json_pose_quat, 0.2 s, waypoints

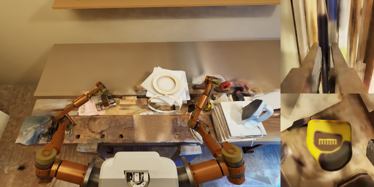R 548 -567 100, -16 -30 -94, -88 47 0, 70. L 587 297 44, 1 0 -100, -96 -29 -1, 4. Camera -88 -22 1299, 52 2 -85, 0 -100 -2
{"right": {"position": [0.548, -0.567, 0.100], "rotation": [0.149, 0.507, -0.844, 0.090], "gripper": 0.070}, "left": {"position": [0.587, 0.297, 0.044], "rotation": [0.002, -0.802, 0.597, -0.005], "gripper": 0.004}}

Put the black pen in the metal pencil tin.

{"right": {"rotation": [0.149, 0.509, -0.842, 0.095]}, "left": {"position": [0.587, 0.296, 0.036], "rotation": [0.002, -0.802, 0.597, -0.003], "gripper": 0.000}}
